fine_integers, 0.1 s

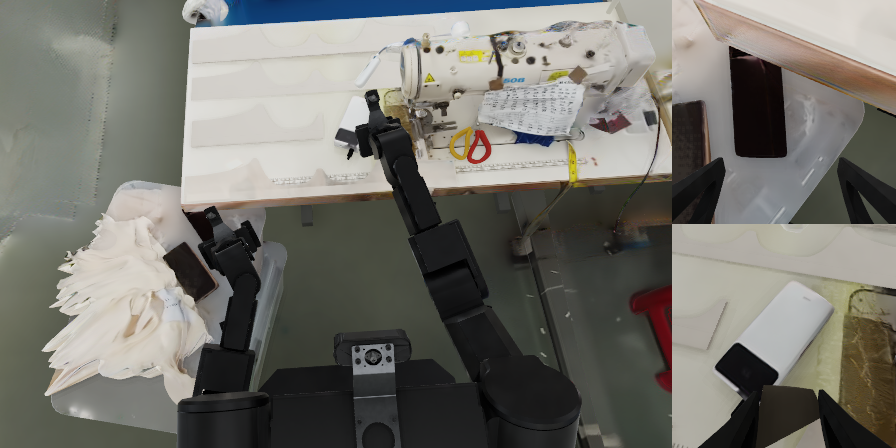R 654 -62 81, 67 18 -72, 26 -97 -1, 40. L 444 291 -18, 59 26 -77, 42 -91 1, 81. Camera 8 39 1108, 37 -1 -93, -6 -100 -2
65398,-6190,8105,-27948,-3644,-11355,4043,44432,29148,-1803,-27603,-6158,-10101,8074

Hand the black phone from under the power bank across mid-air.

65270,-6315,7748,-28020,-3654,-11267,2110,44656,31049,-3375,-27351,-6558,-9919,8044
